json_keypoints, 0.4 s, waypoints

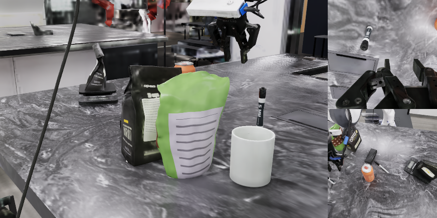R 652 -311 191, 30 2 -95, -6 100 0, 44. Camera -184 -829 354, 70 65 -30, 68 -73 0
{"arm": {"points": [616.1, -313.4, 305.9, 654.0, -343.0, 191.4, 650.0, -278.8, 191.5]}}

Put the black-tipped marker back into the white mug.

{"arm": {"points": [629.7, -383.6, 276.5, 667.5, -415.0, 162.4, 666.7, -350.7, 162.6]}}
